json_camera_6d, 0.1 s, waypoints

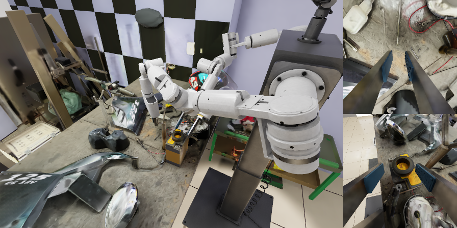R 53 70 761, -51 86 -7, -74 -40 54, 63. L -91 45 958, 12 78 62, 36 54 -76, 24. Camera 696, 0 -79 -62
{"right": {"position": [0.053, 0.070, 0.761], "rotation": [-0.434, -0.322, -0.841, -0.743, -0.399, 0.537], "gripper": 0.063}, "left": {"position": [-0.091, 0.045, 0.958], "rotation": [0.925, -0.316, 0.213, 0.361, 0.544, -0.758], "gripper": 0.024}}

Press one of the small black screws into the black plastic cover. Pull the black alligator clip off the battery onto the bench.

{"right": {"position": [0.086, 0.053, 0.777], "rotation": [-0.525, -0.318, -0.789, -0.636, -0.470, 0.612], "gripper": 0.060}, "left": {"position": [-0.070, 0.078, 0.944], "rotation": [0.967, -0.256, -0.014, 0.137, 0.563, -0.815], "gripper": 0.024}}
